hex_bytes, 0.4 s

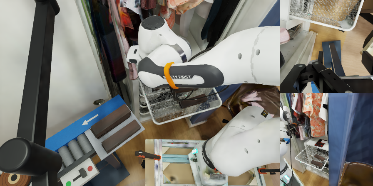R 44 731 419, 2 100 -3, 51 -4 -86, 68. Camera 968, 0 89 45, 100 0 0

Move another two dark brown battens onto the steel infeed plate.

A1687F9F380681584B3C9
